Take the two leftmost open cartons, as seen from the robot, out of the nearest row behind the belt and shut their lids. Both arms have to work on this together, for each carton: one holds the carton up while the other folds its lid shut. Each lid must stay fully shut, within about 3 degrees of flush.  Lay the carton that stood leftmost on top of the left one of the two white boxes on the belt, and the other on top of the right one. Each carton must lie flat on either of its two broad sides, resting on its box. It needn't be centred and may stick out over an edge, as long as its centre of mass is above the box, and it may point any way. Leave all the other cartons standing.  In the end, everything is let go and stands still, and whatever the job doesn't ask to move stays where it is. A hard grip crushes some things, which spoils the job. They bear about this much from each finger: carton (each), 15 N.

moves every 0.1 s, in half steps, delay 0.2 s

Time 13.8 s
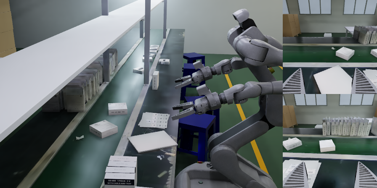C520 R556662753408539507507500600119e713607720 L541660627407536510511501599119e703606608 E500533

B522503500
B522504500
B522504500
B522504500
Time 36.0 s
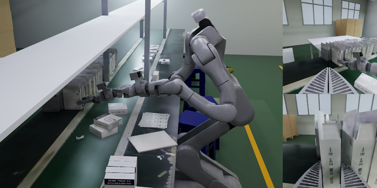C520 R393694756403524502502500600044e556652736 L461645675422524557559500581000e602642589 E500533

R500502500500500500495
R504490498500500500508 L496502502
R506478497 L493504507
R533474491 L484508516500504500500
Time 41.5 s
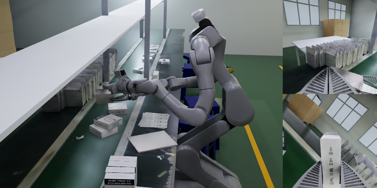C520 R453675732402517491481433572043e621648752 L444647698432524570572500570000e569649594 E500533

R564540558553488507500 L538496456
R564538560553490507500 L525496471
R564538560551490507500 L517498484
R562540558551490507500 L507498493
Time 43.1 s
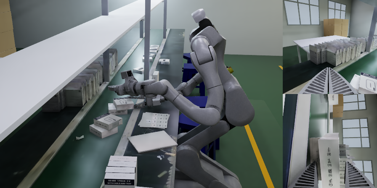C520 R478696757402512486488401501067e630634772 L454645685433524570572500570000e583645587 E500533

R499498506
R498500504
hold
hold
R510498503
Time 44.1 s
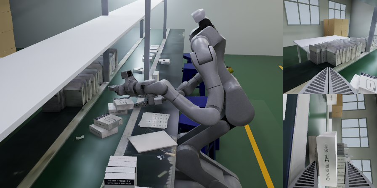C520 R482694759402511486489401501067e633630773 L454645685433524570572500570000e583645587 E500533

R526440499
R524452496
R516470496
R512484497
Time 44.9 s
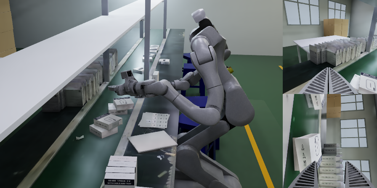C520 R489677759402511486489401501067e642617777 L454645685433524570572500570000e583645587 E500533

R500504502
R500502502
hold
hold
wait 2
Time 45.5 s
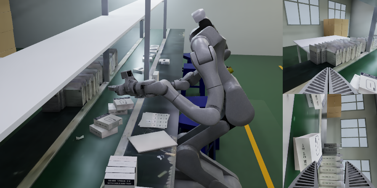C520 R489677759402511486488401501067e642617777 L454645685433524570572500570000e583645587 E500533

hold
hold
hold
hold
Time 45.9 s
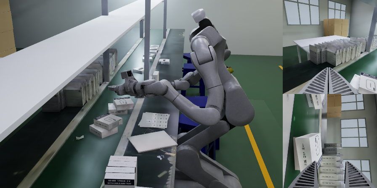C520 R488677759402511486488401501067e642617777 L454645685433524570572500570000e583645587 E500533

hold
hold
hold
hold
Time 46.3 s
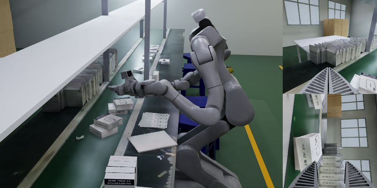C520 R489677759402512486488401501067e643617777 L454645685433524570572500570000e583645587 E500533

hold
hold
hold
hold
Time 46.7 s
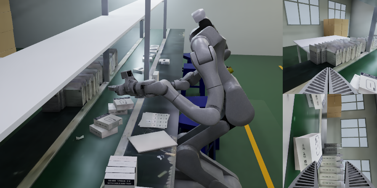C520 R489677759402512486488401501067e643617777 L454645685433524570572500570000e583645587 E500533

done
